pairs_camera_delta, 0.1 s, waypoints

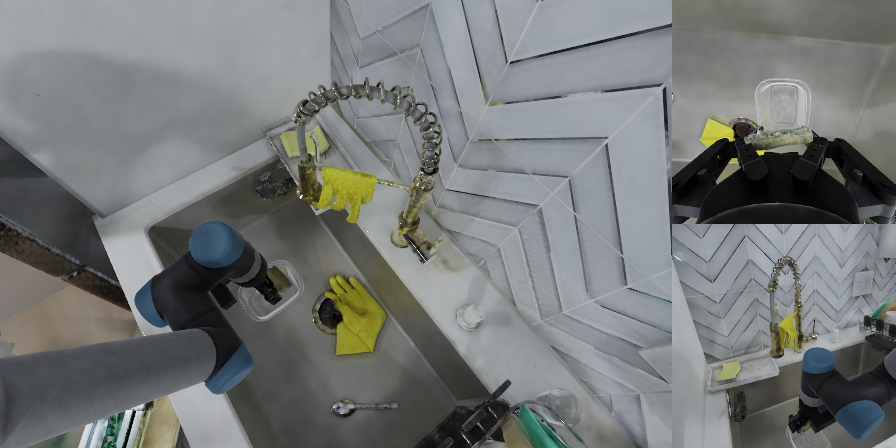R -165 134 850, 10 36 93, -62 -70 34, 60. Camera 727, 0 -45 -89

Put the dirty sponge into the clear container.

position x=+1 y=+17 z=+35 rotation rx=-0.4 ry=+0.0 rz=+0.2 grip=-40
